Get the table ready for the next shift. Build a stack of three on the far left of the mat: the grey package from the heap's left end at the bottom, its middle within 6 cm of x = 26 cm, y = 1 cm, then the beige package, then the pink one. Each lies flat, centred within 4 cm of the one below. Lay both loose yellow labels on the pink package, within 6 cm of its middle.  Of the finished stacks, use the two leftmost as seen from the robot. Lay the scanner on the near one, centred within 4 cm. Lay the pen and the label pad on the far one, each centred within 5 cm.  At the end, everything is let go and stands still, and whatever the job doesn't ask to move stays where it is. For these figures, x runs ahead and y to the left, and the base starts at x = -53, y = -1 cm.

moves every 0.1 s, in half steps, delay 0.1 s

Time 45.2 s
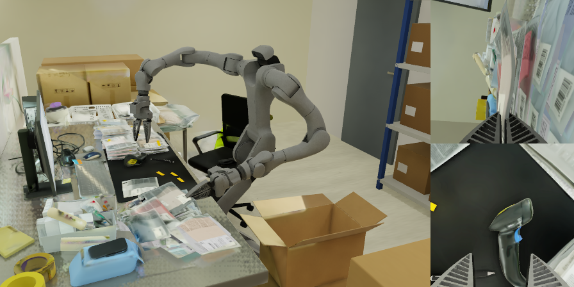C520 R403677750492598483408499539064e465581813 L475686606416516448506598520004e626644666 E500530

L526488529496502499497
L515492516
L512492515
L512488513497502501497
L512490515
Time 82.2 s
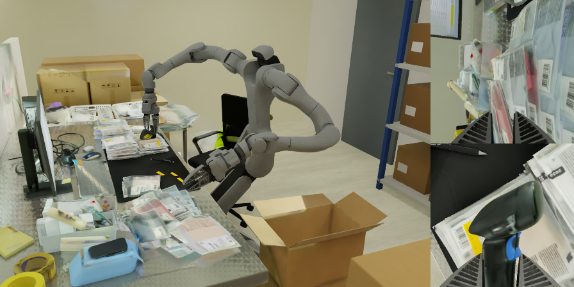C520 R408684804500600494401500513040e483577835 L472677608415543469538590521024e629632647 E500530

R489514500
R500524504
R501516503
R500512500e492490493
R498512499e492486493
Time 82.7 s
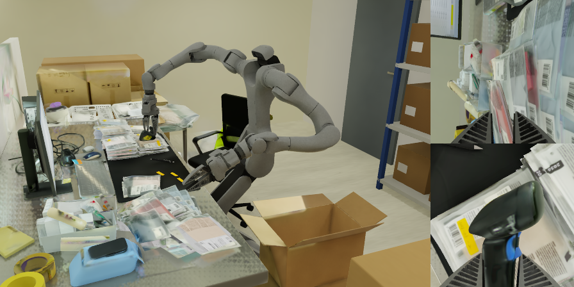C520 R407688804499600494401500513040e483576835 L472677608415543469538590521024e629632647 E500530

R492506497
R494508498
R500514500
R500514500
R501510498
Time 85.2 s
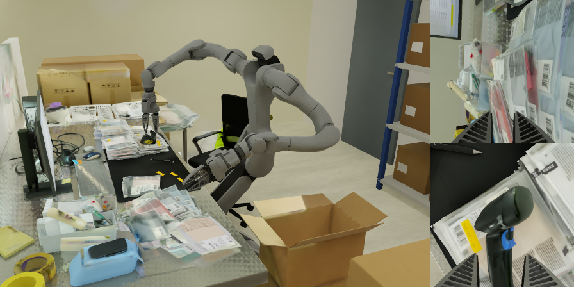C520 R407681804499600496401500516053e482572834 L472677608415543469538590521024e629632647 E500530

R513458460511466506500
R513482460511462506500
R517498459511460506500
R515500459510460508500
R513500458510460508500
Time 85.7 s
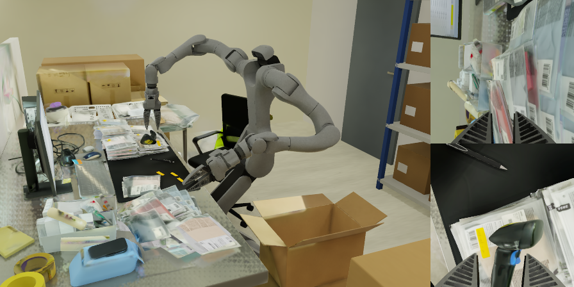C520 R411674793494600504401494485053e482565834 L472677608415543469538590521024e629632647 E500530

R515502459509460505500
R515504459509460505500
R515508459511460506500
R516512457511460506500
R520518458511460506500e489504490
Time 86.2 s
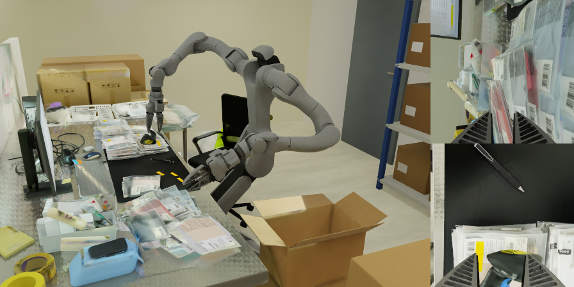C520 R414675783487599508411492456053e481561832 L472677608415543469538590521024e629632647 E500530

R522524459511460506500e489508490
R526528454509462503500
R523532451509460505500
R521534450509460505500
R524542451511460504500
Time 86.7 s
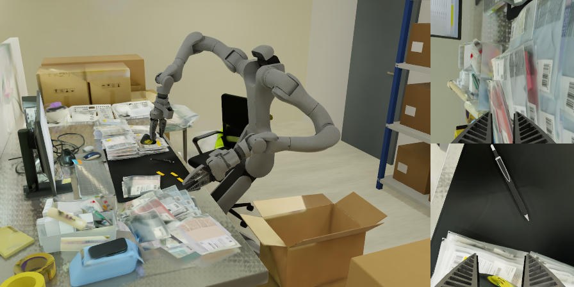C520 R418681772479597510431492428053e477561827 L472677608415543469538590521024e629632647 E500530

R523548449511460506500e467514462
R523550451509462505500e470520465
R523546462508470503500
R516536468508476503500
R508520479504484501500
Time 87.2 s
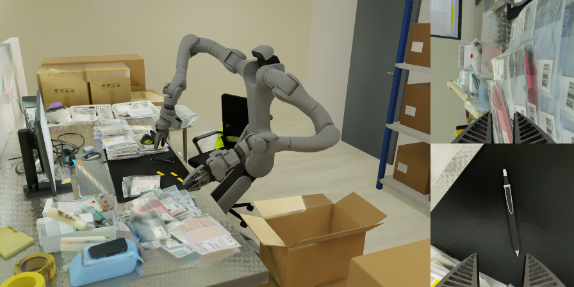C520 R423691760472595510455496411053e470563819 L472677608415543469538590521024e629632647 E500530

R506518483503486503500
R504518482503486503500
R508518484504488501500
R503514486502490501500
R499510485501490503500
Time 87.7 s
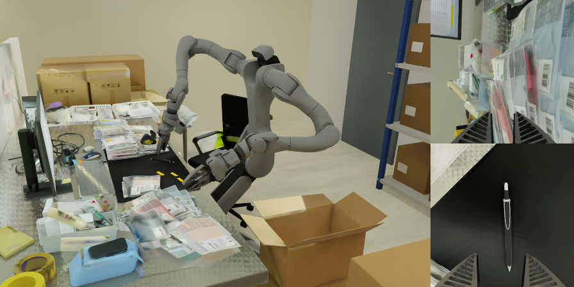C520 R425695756470595510464499407053e467564814 L472677608415543469538590521024e629632647 E500530

R500510487501492503500
R502510488501492503500e495512496
R500508487501492503500e495512496
R503510491502494501500
R501504492
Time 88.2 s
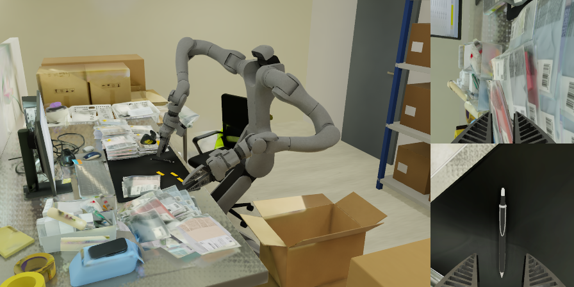C520 R426698754468594509470499405053e466565812 L472677608415543469538590521024e629632647 E500530

R498500495
R494498498
R496498499
R496498499
R494498498
hold
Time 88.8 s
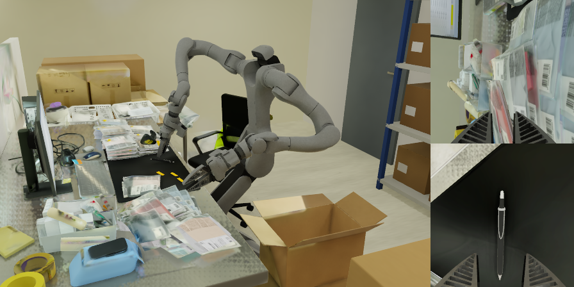C520 R426698753468594509471500404053e465566811 L472677608415543469538590521024e629632647 E500530

hold
hold
hold
R497514503500502500473
R495524507500506500473
R495522507500504500487
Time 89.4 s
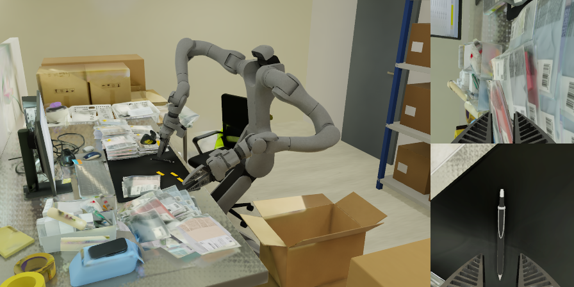C520 R425699754468594510470500405031e465567811 L472677608415543469538590521024e629632647 E500530

R499520502
R502520501
R502518501
R500514500
R499512497
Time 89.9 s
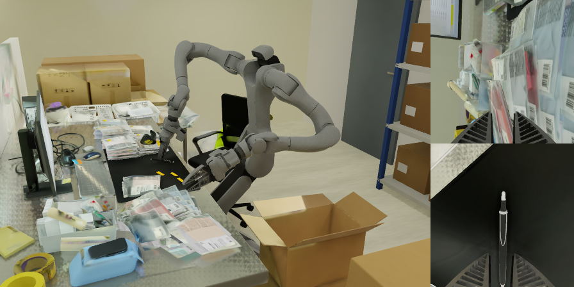C520 R425704755468594510469500405025e464570810 L472677608415543469538590521024e629632647 E500530

R499512497
R499510497
R498508499
R499506497
R499504497
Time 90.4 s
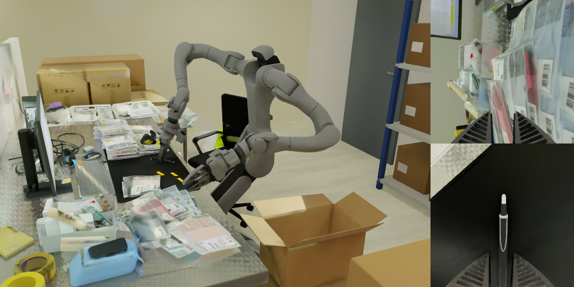C520 R425706755468594511469500405025e463571809 L472677608415543469538590521024e629632647 E500530

hold
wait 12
R499502497497500501495
R499502497497500501495
R500502500500502500492
R501502503500502500492
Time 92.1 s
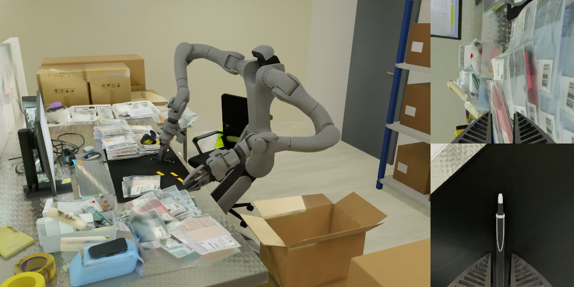C520 R425706754468594510469499405017e463571809 L472677608415543469538590521024e629632647 E500530

R501500503500500500493
R503500503500500500495
R501500503500500500495
R500500500500500500495
R499500502500500500495
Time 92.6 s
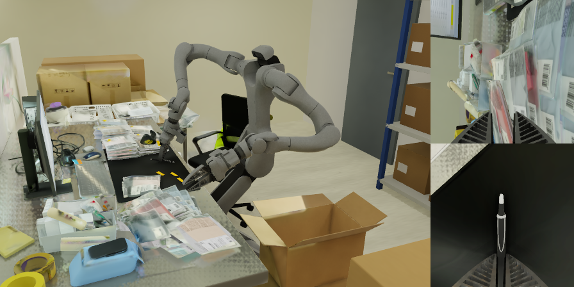C520 R425706754467594510469499405007e463571809 L472677608415543469538590521024e629632647 E500530

R499500502500500500495
R499500502500500500506
hold
hold
hold
R492454504
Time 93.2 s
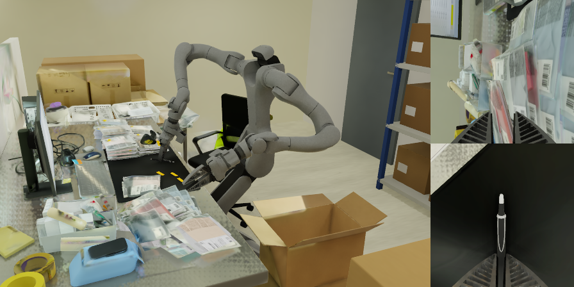C520 R425706754467594510469499405007e464569811 L472677608415543469538590521024e629632647 E500530

R482408508
R455392517500496500500
R433400524500490500500
R426428528499488502500
R426450528499488504500e526496539
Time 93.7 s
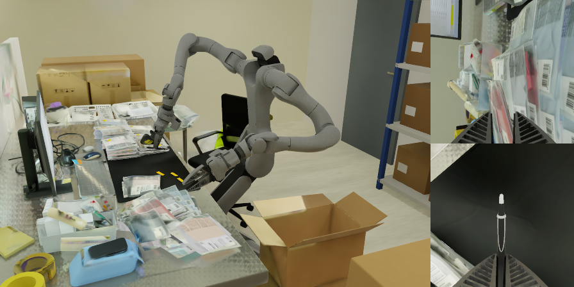C520 R416688759468594509473500404007e470561817 L472677608415543469538590521024e629632647 E500530

R432466528497488501500e520510533
R457478518498492499500
R453480517500492500500
R442482523500488500500
R431480532501488503500e503516510
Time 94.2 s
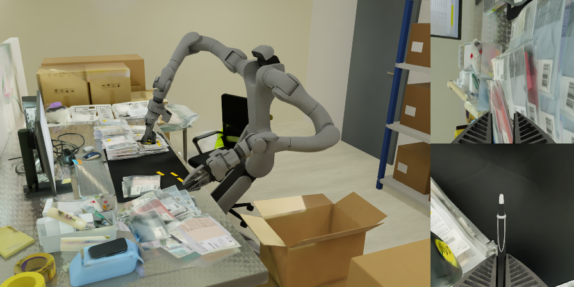C520 R401681765467594504483499401007e473561823 L472677608415543469538590521024e629632647 E500530

R455486524502492501500e503520510
R457494523500494500500
R445496529500492500500
R431492530500490500500
R453494519502492501500
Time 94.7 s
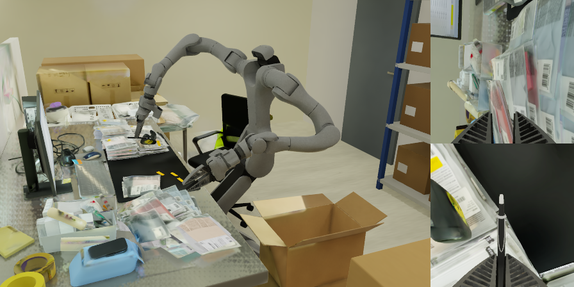C520 R386678772466594502490499400007e472563823 L472677608415543469538590521024e629632647 E500530

R454500519502494501500
R443502522500492500500
R433504531500492500500
R456506520
R459510519503496499500
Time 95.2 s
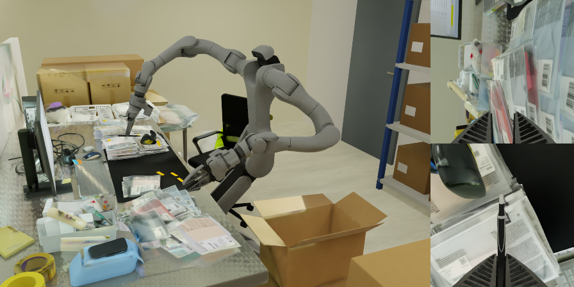C520 R374678778466594500495499400007e468566817 L472677608415543469538590521024e629632647 E500530

R453510519503494499500
R454512521502494501500
R464514517
R478510509
R486514503501496498500
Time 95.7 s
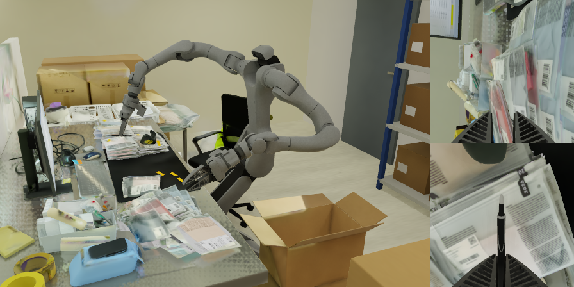C520 R364680783466594500498499400007e464570811 L472677608415543469538590521024e629632647 E500530

R489518500
R491520501
R496512499
R497510497
R498510495
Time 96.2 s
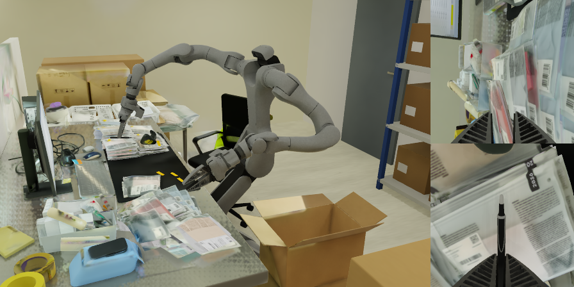C520 R362683784467594499499499400007e463574809 L472677608415543469538590521024e629632647 E500530

R497514497
R497514497
R497512497
R498510495
R498504495
